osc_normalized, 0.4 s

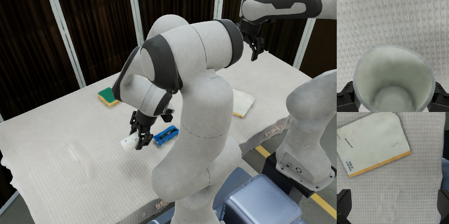R 334 -248 314, -1 0 -100, -100 0 1, 85. L 365 236 95, 9 37 -92, -99 17 -3, 58. Camera -395 619 1081, 58 -41 -70, -57 -82 0

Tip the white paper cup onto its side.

[0.000, 0.000, 0.000, 0.000, 0.000, 0.000, -1.00, 0.030, 0.043, -0.008, 0.203, -0.041, -0.003, -0.36]
